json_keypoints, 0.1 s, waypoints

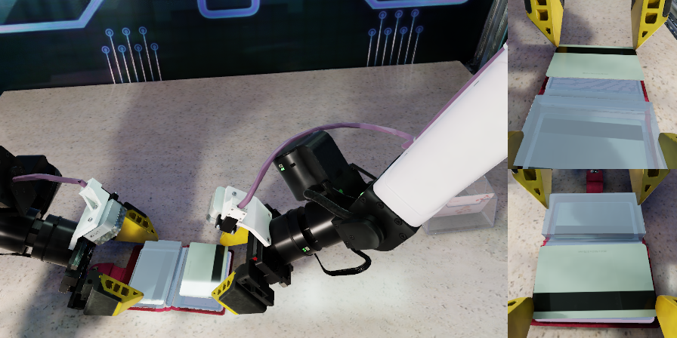R 212 29 32, 9 81 -58, 99 -12 -2, 84. L 227 140 29, -8 -88 -47, -100 9 1, 92. Camera -125 -4 495, 75 -3 -66, -7 -100 -4
{"right": {"points": [201.5, -68.5, 101.9, 160.7, 35.0, 33.0, 264.2, 22.2, 31.4]}, "left": {"points": [237.4, 245.6, 84.7, 171.7, 144.9, 29.2, 283.2, 135.0, 28.1]}}

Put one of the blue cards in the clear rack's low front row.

{"right": {"points": [200.4, -73.9, 107.8, 162.2, 27.3, 35.4, 261.5, 10.0, 29.1]}, "left": {"points": [237.4, 245.6, 85.0, 173.6, 144.6, 29.5, 281.9, 135.5, 28.0]}}
